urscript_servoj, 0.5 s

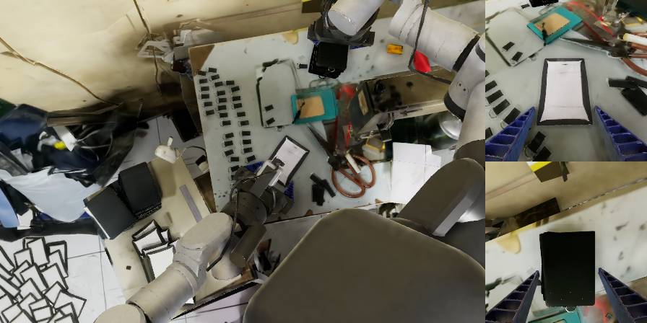R joints -22 -64 19 -73 -58 69 -32, 350 -533 58, 15 -20 -97, -82 -57 -1, 83. L joints -62 16 -100 -78 6 12 36, 245 -200 14, 9 -78 -62, -99 -12 1, 84. Camera 179 -5 1042, 14 -15 -98, -74 -67 0
servoj([-0.3796, -1.1215, 0.3372, -1.2765, -1.0164, 1.1985, -0.5653]) # right
rq_move(50) # right
servoj([-1.0825, 0.2756, -1.7517, -1.3648, 0.1031, 0.2061, 0.6284]) # left
rq_move(49) # left

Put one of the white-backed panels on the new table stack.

servoj([-0.3679, -1.2519, 0.2639, -1.4521, -1.1013, 1.3402, -0.4918]) # right
rq_move(48) # right
servoj([-1.0289, 0.5327, -1.7038, -1.7063, 0.0224, 0.3556, 0.6106]) # left
rq_move(48) # left
